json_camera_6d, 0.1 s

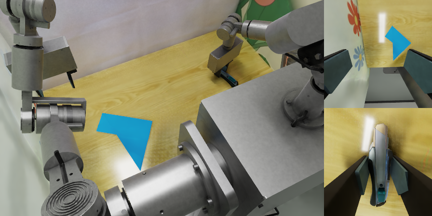R 256 -161 1260, 0 54 84, 75 -56 36, 33. L -305 -60 828, 2 55 83, 91 -35 21, 82. Camera 992, 0 -54 -84
{"right": {"position": [0.256, -0.161, 1.260], "rotation": [-0.664, -0.632, 0.399, 0.748, -0.560, 0.356], "gripper": 0.033}, "left": {"position": [-0.305, -0.060, 0.828], "rotation": [-0.411, -0.755, 0.511, 0.911, -0.353, 0.212], "gripper": 0.082}}

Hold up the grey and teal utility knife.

{"right": {"position": [0.256, -0.161, 1.260], "rotation": [-0.664, -0.632, 0.399, 0.748, -0.560, 0.356], "gripper": 0.000}, "left": {"position": [-0.305, -0.060, 0.828], "rotation": [-0.412, -0.755, 0.511, 0.911, -0.353, 0.213], "gripper": 0.082}}
